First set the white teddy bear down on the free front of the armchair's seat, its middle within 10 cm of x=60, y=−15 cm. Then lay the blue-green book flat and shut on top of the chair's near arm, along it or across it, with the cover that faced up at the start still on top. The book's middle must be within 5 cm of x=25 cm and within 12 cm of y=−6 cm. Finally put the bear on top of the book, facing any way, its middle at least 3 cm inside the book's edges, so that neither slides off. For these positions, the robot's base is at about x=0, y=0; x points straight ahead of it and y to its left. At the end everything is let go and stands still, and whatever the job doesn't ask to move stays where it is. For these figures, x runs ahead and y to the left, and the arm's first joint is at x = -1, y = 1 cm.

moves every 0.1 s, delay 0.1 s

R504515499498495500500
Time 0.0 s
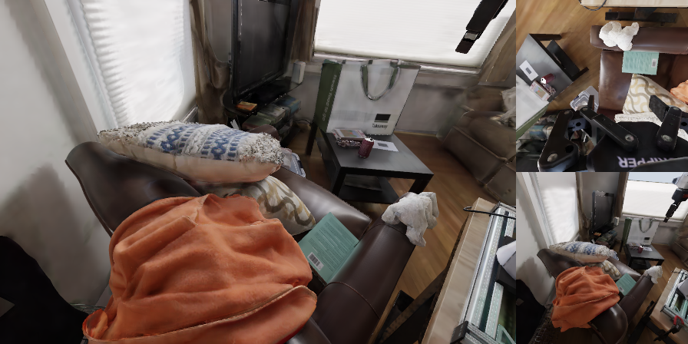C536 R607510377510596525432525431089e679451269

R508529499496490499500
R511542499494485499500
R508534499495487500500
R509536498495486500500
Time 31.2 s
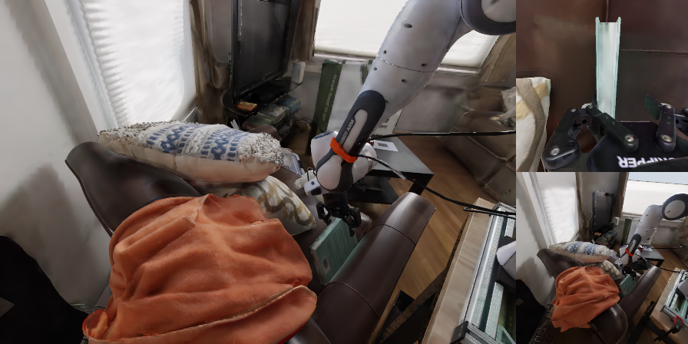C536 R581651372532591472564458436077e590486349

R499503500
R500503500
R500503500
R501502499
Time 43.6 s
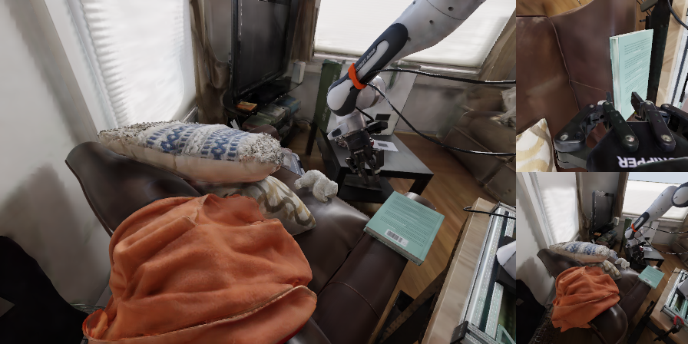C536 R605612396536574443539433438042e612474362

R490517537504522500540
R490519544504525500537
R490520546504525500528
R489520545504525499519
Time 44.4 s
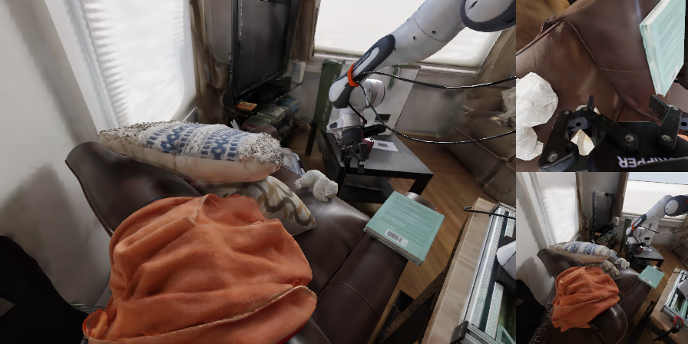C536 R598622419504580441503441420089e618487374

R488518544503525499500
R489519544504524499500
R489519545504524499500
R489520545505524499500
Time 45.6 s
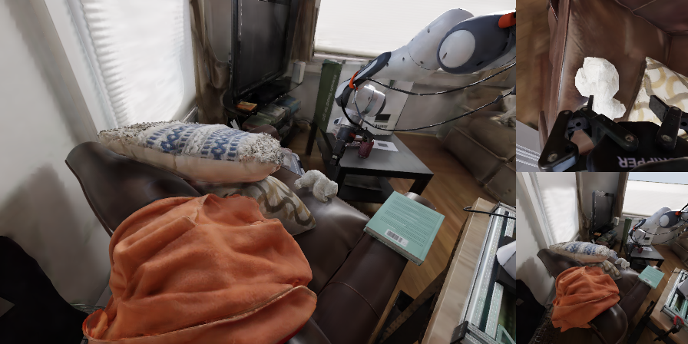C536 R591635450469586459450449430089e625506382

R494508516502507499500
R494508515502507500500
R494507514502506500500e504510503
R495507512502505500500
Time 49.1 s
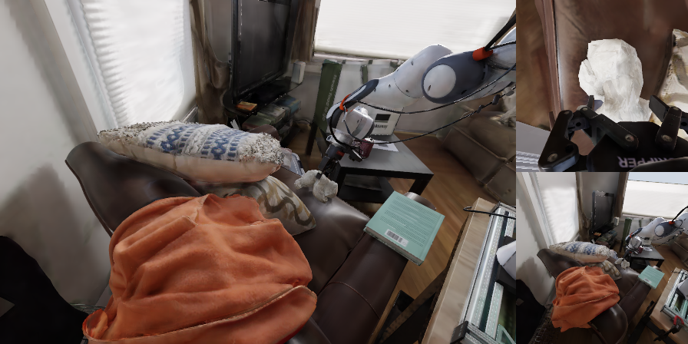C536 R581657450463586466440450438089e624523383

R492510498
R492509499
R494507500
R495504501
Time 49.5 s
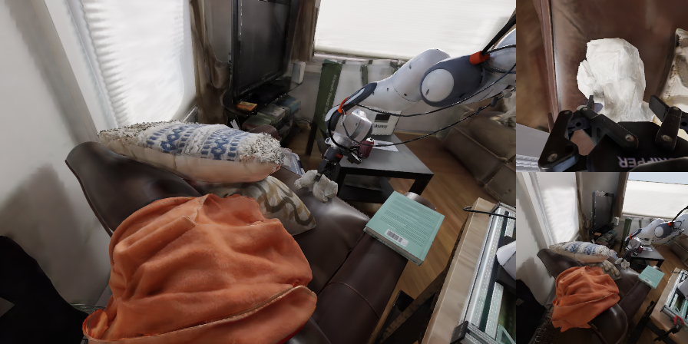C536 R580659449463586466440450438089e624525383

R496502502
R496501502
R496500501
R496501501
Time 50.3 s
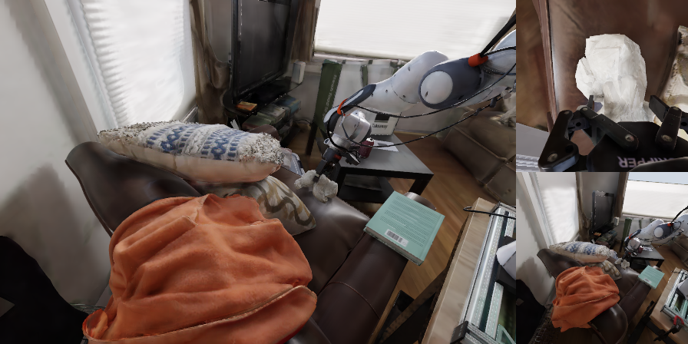C536 R579660449462586467441450437089e624526383

hold
hold
hold
hold
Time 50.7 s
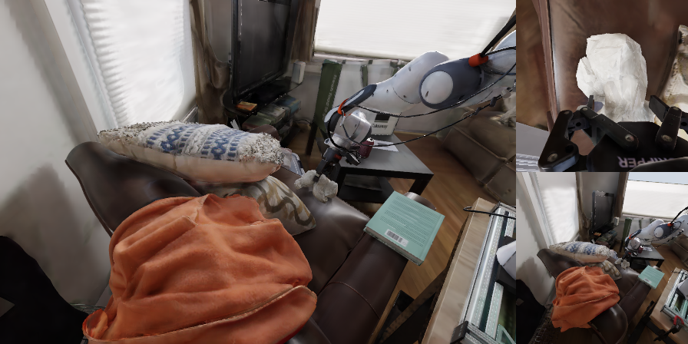C536 R579660450461586467441449437089e624526383

hold
hold
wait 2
R501500499500499500460
R501500499500499500460
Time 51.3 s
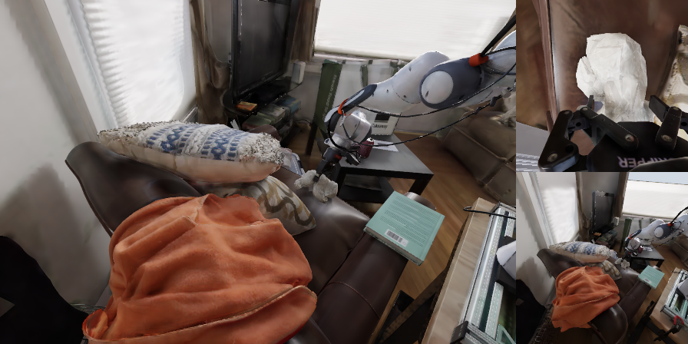C536 R579660450461586467441449437085e624526383

R501500499500500500460
R501500499500500500460
R501500498500500500460
R501500498500500499460
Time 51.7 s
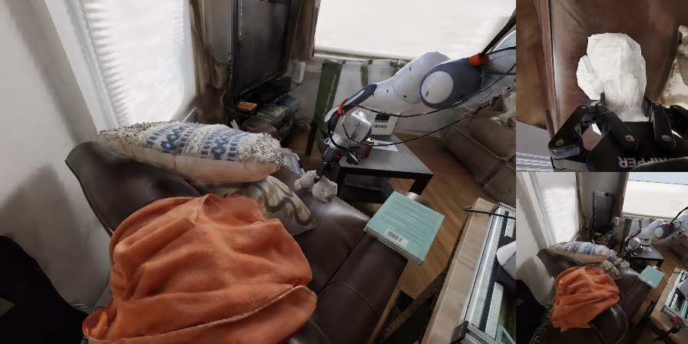C536 R579659450461586467442449436050e624526383

R502502499500501499460
R502502499500501499460
R502502499500501499460
R502502499
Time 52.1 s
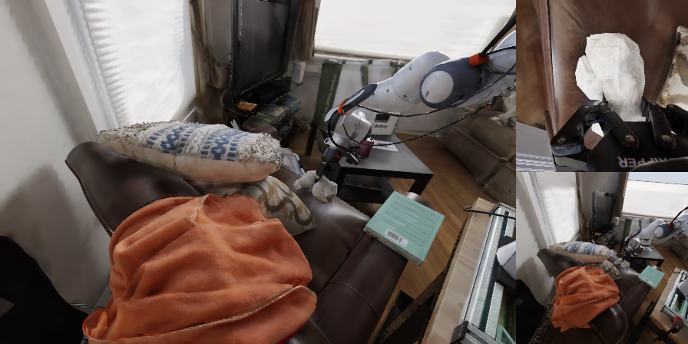C536 R579659450461586466442449437049e624525383

R502502499
R502502499
R502502499
R502502499
R502502499
R502502499
R502502499
R502502499
R502502499
R504486499
R505470499
R508454495501498499490
R510438491501496499490
R514427477503488498490
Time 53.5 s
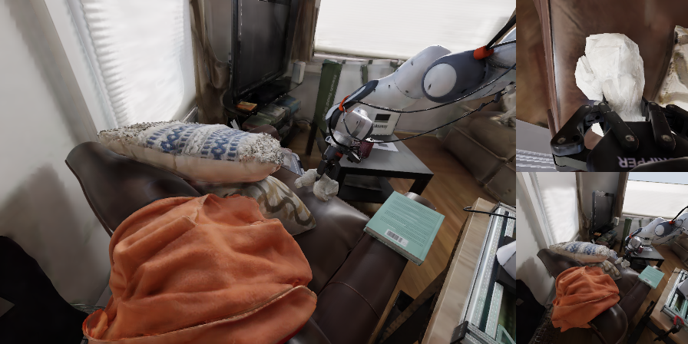C536 R580654450461586468441450436049e624518383

R518422464505482496490
R516439465504484496490
R518439456505482495490
R521438451507479495490
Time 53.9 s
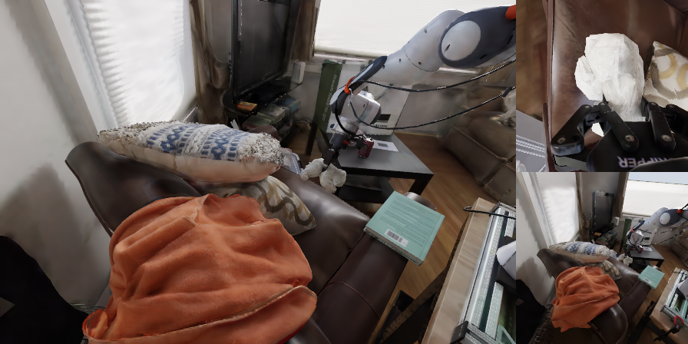C536 R582637444467589467450454427049e622498379

R525433446508475494490
R520444456506481495490
R520439455506480495490
R524440452507478496490e508429453
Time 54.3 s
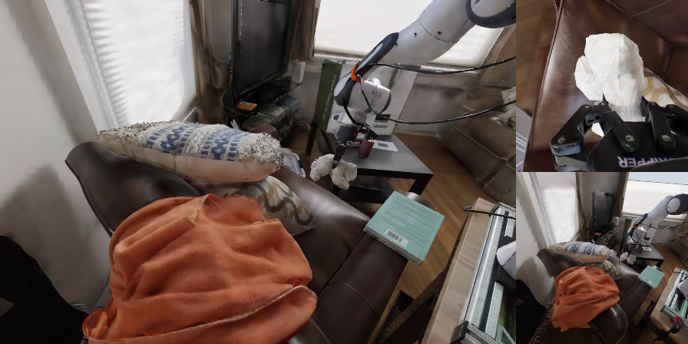C536 R587624433478592468463462415049e620480371

R528438446509475495490e512426446
R522449457507482497490
R521456457506484498490
R522463458505484498490
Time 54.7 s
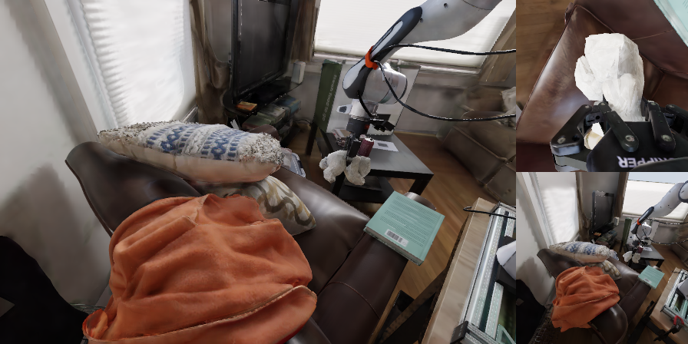C536 R592612421488595471479469407049e622466360

R525467457506483497490
R520473467505486497490
R520475466505487498490
R521477464505486498490
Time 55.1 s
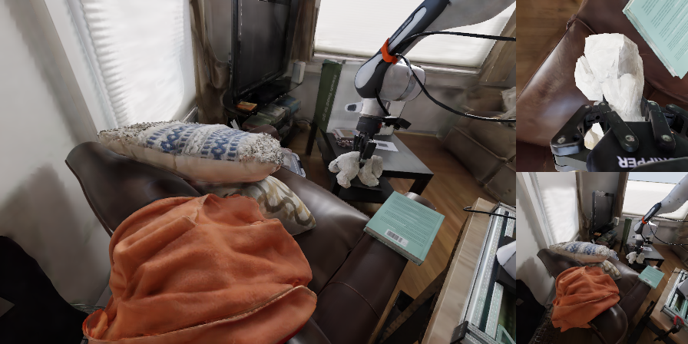C536 R597607410495596474491474404049e624457352

R525479460505485498490
R520481468504488498490
R521482467504488499490
R522484466504487499490
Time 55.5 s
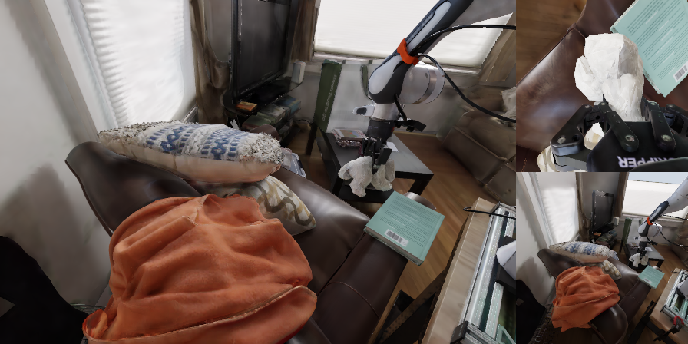C536 R603606400501597477502477403048e627451345

R525485462505485498490
R519486470504488499490
R519485468504488499490
R519485467504488499490
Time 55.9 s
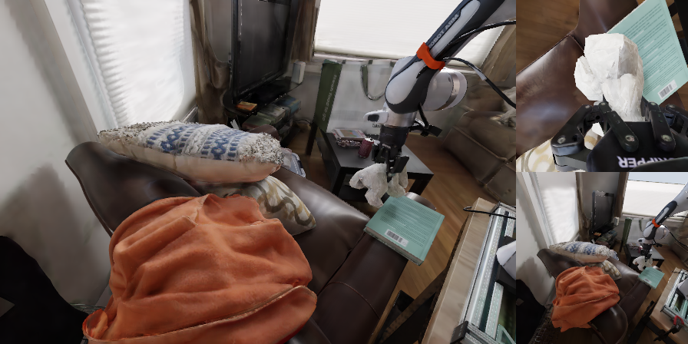C536 R610605389506598480513480403048e630447338

R523486463505486499490
R517486471504489500490
R518488470504490500490
R517489472505491500490
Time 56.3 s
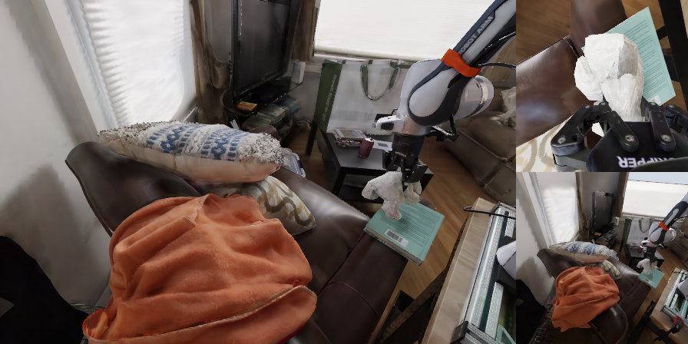C536 R616605379510598484525482405048e633443333

R518491473505491500490
R515491475504493500490
R511494481504496501490
R508496487503499501490
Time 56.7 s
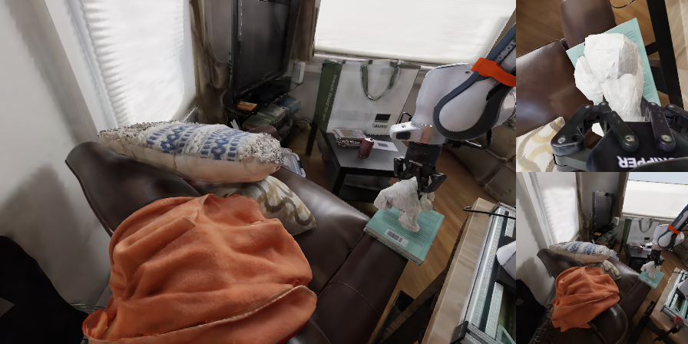C536 R622606370512599488533485407048e636441329

R506497492503500501490
R505498496503501501490
R504498498503501501490
R503498499
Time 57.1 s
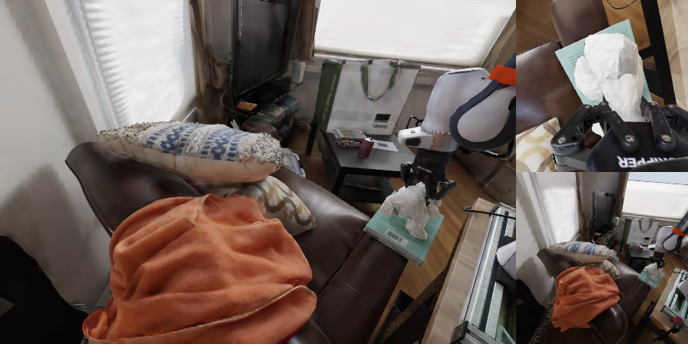C536 R624607366512599490534487407048e637441328

R503499500
R503499500
R502499502
R501498504
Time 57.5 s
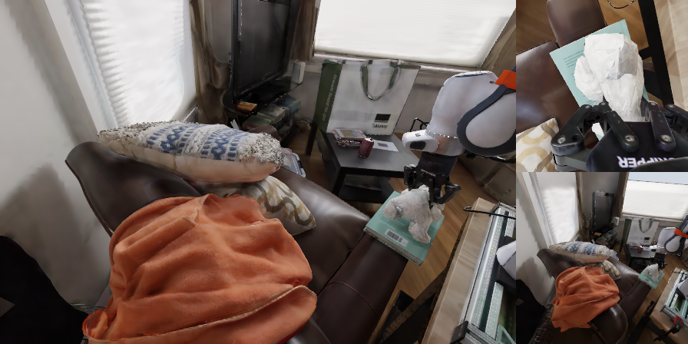C536 R625608364511599491534488407048e638441328

R500497506
R499497507
R499497507
R499497507
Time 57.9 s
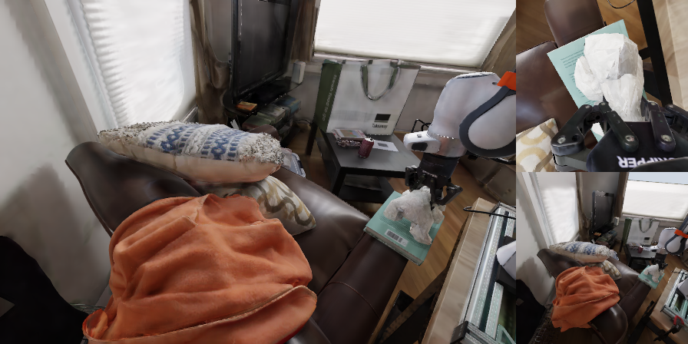C536 R626608364511599491534488407048e638441328

R498497507
R498497506
R497497505
R498498502
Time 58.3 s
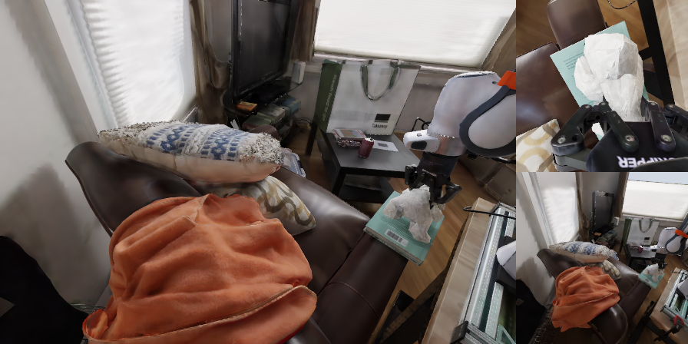C536 R625608365511599492533489406048e638441328

hold
hold
R501499499
hold
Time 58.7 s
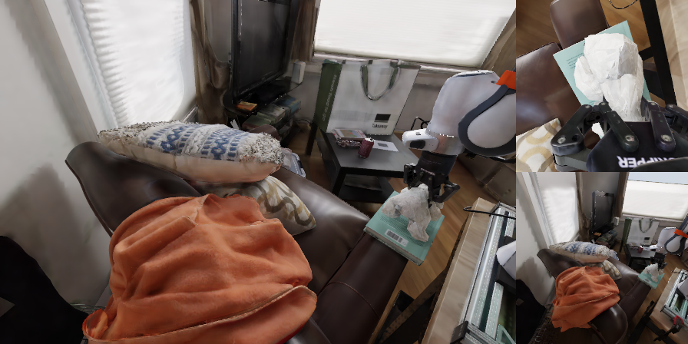C536 R625608366511599492533489406048e638441328

hold
hold
hold
hold
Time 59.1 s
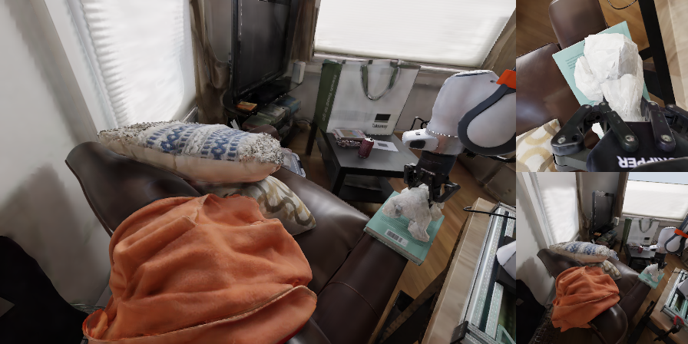C536 R625607366511599492533489406048e638441328

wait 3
R501503499
R500506498
R500507497
R500510496
R500513496
R499513496
R499512497
R499510498
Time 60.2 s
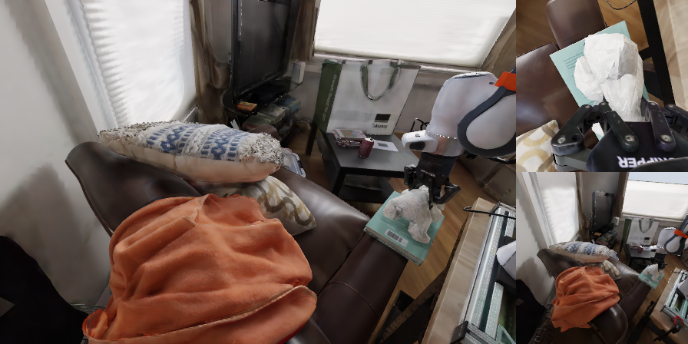C536 R626609365512599491533488406048e637441329

R498508499
R498507500
R498506500
R499506500
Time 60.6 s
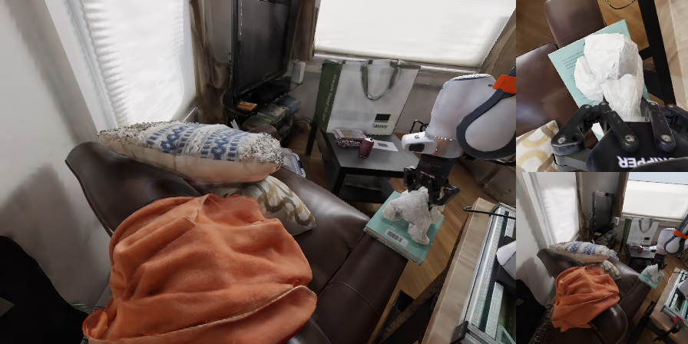C536 R625609364512599492533488406048e635442330

R501505500
R501503500
hold
hold
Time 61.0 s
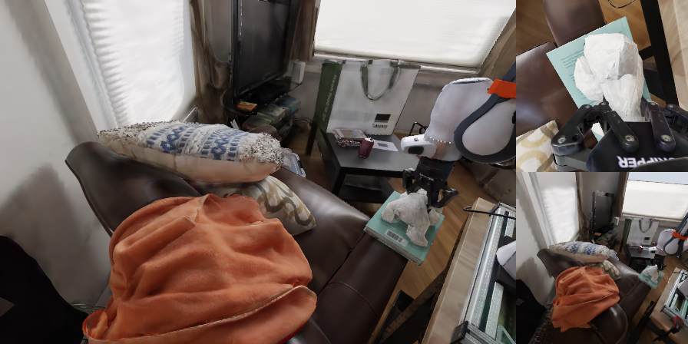C536 R625611364511599492533489406048e634443332

hold
hold
hold
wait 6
R500499500500500500534
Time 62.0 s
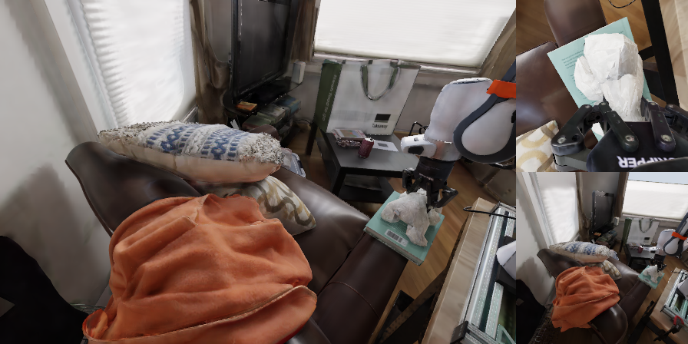C536 R625611364511599492533489406048e634443332

R500499500500500500534
R500499500500500500534
R500499499500500500526
R500499499500500500517
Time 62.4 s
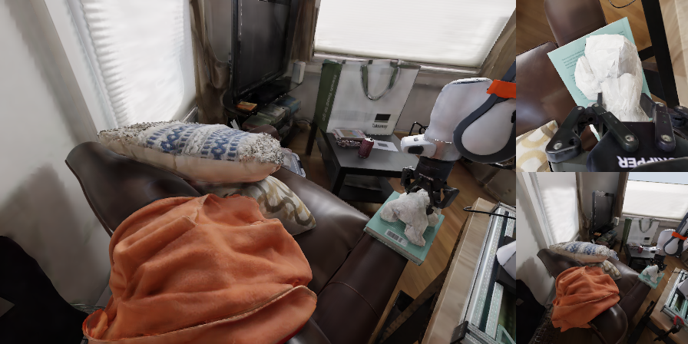C536 R625611365511599492533489406074e634443332

R501499499500500500508
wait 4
R501499498
hold
hold
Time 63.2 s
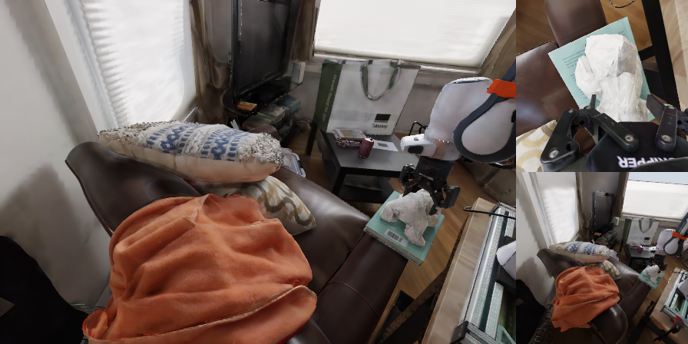C536 R625611365511599492533489406082e634443331

hold
hold
R499487501
R497474502499499499500
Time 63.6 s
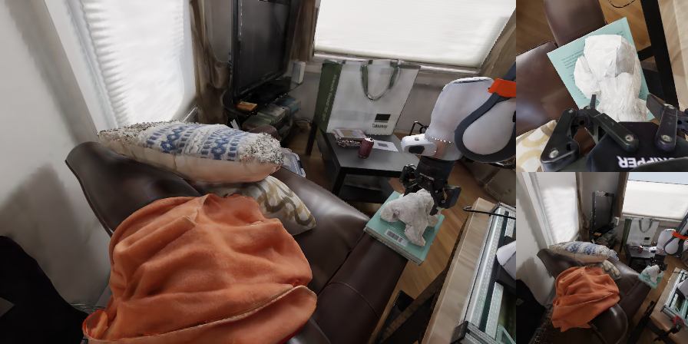C536 R625610364511599492533488406082e636442329

R494462504498500499500
R491454505
R487448509499501500500
R485446512499501499500
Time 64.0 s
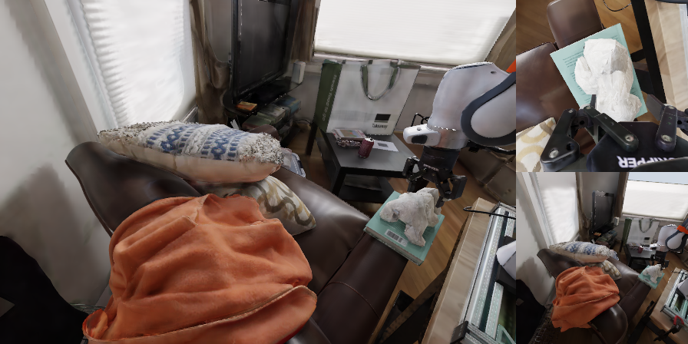C536 R625600364513598488534484407082e645438319

R481443519498501498500
R477442524497501498500
R474442528497501497500
R471442529496502497500
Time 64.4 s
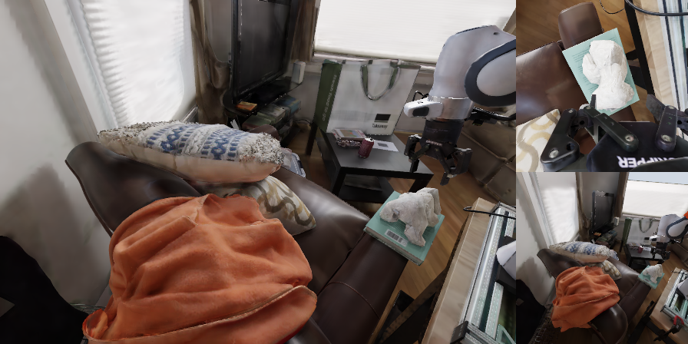C536 R621583370515598485534481408082e656437308

R476461521497502497500
R482478514498501498500
R488494506
R491501502
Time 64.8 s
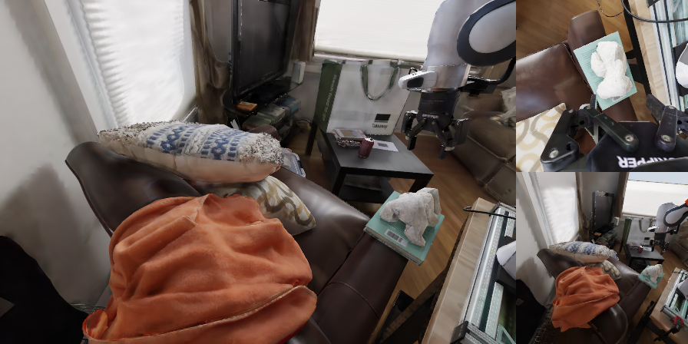C536 R617572374516597483534479408082e658437305

R491503502
R491503503
R492503503
R494503504
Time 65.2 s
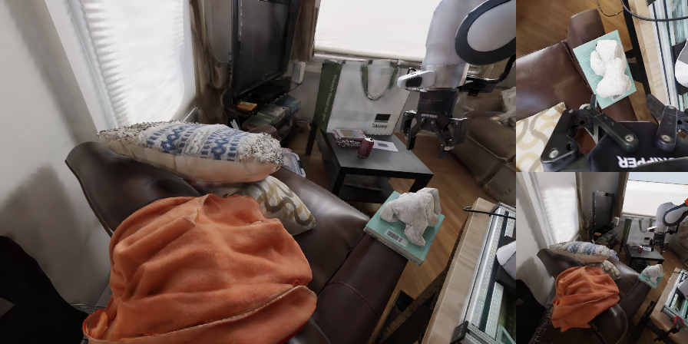C536 R616573374516597483534478408082e657437306

R497502504
R499501503
hold
hold
